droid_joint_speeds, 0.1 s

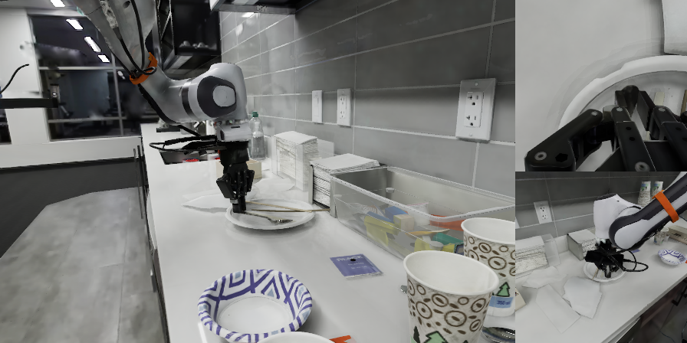R joints 19 26 -8 -107 -3 132 86, 620 119 33, -1 -9 -100, 95 30 -4, 19. Camera 142 -521 302, 63 74 -22, 76 -65 -4

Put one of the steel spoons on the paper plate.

[0.00, 0.06, 0.00, 0.01, 0.00, 0.04, 0.01, 1.00]
